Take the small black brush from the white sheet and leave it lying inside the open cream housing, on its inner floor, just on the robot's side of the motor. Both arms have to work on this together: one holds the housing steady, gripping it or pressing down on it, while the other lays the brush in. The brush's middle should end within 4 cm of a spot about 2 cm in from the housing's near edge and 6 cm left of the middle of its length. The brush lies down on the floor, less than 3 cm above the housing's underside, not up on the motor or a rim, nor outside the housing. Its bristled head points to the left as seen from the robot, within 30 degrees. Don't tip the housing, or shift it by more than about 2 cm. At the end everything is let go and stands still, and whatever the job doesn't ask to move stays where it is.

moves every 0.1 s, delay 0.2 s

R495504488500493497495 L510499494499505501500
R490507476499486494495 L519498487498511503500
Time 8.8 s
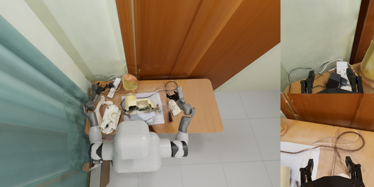C568 R572778363473559576595504531072e577766238 L413775386524526594597500476072e416768247

R490511470498483492492 L522498485497513504500
R490511471498483492494 L522499485497512503500
R489511470498483493491 L522498484497512503500
R489510470498483493494 L522498484497513504500
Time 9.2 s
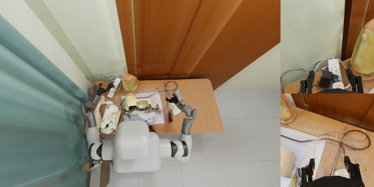C568 R567781353462563568585495552064e584762232 L421774381538529588592502460072e411766245

R490511470498483492492 L522498485497513504500
R489510471499483492494 L523498485497513503500
R489511471499483493491e526477488 L523498485497513503500
R489511471498483493494e529474491 L522498485497512504500
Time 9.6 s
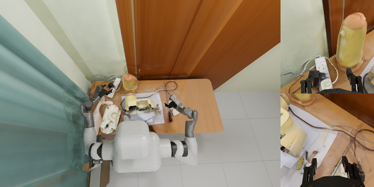C568 R563784342454568557571489569056e592756227 L429774374550535579584504445072e406764244

R489513472498483491492 L522498485498512504500
R487512473498482492494 L522498485498513503500
R487512475498482493492 L522498485497513503500
R488511477498483493494e525474507 L522498485497513503500
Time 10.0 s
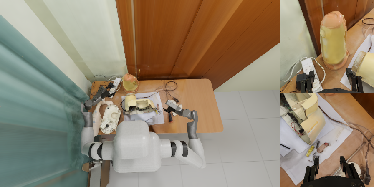C568 R558788332449574544550484585046e601747224 L438773368562540567572506431072e401761245

R485512477499483493492e527471511 L524498484498513503500
R485515476499482492495 L526499483498513504500
R482517476498483492494 L527500482498513504500
R481516479498483493500 L527500482497512504500
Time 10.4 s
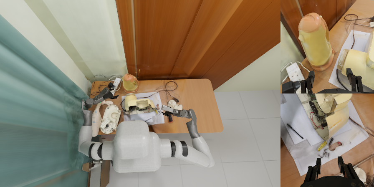C568 R552792323448580530526481595037e610738227 L448773361572545553557505418072e397758247

R478516482499482493494e513486528 L527501482497512503500e486487509
R478517484499482493500e511488532 L527501482498513503500e485485511
R479518486499482493495 L525503482498513505500
R478517489499483493500 L527502481497513504500
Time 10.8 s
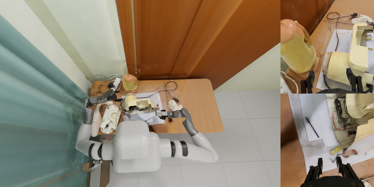C568 R543800314452586515499482598030e614734235 L459773353578550538541504409072e393754251

R478515492499484494495 L525502483497512503500
R480512494500487495500e494507528 L521501486498510502500e491487513
R484510496500490496500e497501525 L517501489499508502500e489485512
R493506499500494497500 L506502494500504503500
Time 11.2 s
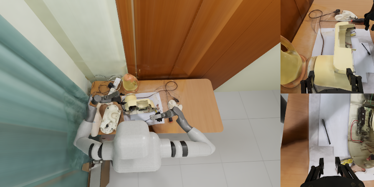C568 R535807309458591502474486596025e613737246 L470774345581555521525502403072e391751256

R494505499500495498500 L507500495500504501500
R493506498500494498500 L508501495499504501500
R492505497500495499500e500496515 L508501495499504501500e494490508
R494504498500496499500e502492516 L507500495499503501500e492488507
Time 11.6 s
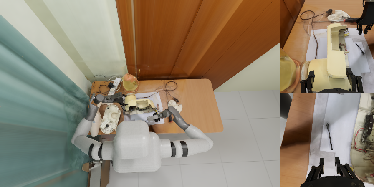C568 R531810308463593498463488592024e612738253 L474774341581557514517501401072e389747260

R498504499500496497500 L503502497500502502500
R497504499500497498500 L505501497500503501500
R495503499500497499500 L505501497499503501500
R496504499499497499500e499496513 L506500496e495491506
